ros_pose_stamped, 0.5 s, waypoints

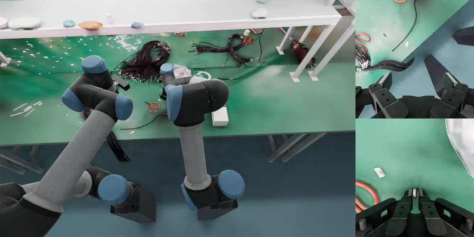R 616 13 21, 0 0 -100, 25 -97 0, 8. L 330 243 320, 1 -2 -100, -67 -74 1, 85. Camera -182 -23 1049, 53 -1 -85, -4 -100 -1
right_pose: {position: {x: 0.6165, y: 0.0134, z: 0.0210}, orientation: {x: -0.992, y: -0.128, z: 0.000, w: 0.002}}
right_gripper: {position: 0.0082}
left_pose: {position: {x: 0.3304, y: 0.2432, z: 0.3200}, orientation: {x: 0.934, y: -0.358, z: 0.005, w: 0.007}}
left_gripper: {position: 0.0849}

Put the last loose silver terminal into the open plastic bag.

right_pose: {position: {x: 0.6162, y: 0.0129, z: 0.1011}, orientation: {x: -0.992, y: -0.124, z: 0.000, w: 0.002}}
right_gripper: {position: 0.0003}
left_pose: {position: {x: 0.3304, y: 0.2432, z: 0.3199}, orientation: {x: 0.934, y: -0.358, z: 0.005, w: 0.007}}
